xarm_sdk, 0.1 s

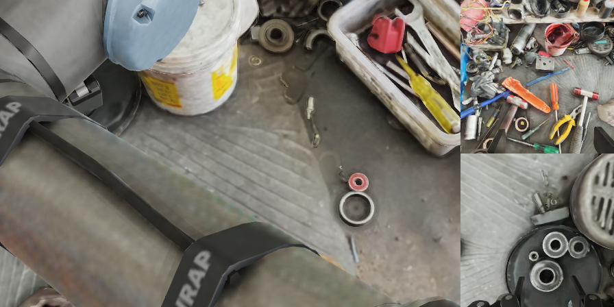R 684 -17 46, 0 0 -100, 97 24 -1, 48. L 372 359 427, 49 -1 -87, 0 -100 1, 88. Camera 283 -62 771, 37 -10 -92, -28 -96 -1
right.set_servo_cartesian([683.7, -16.7, 46.4, -179.7, 0.1, 103.9])
right.set_gripper_position(466)
left.set_servo_cartesian([371.8, 359.0, 427.2, 179.2, -29.1, 0.6])
left.set_gripper_position(850)

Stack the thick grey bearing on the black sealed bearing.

right.set_servo_cartesian([683.8, -16.7, 40.7, -179.7, 0.1, 103.9])
right.set_gripper_position(463)
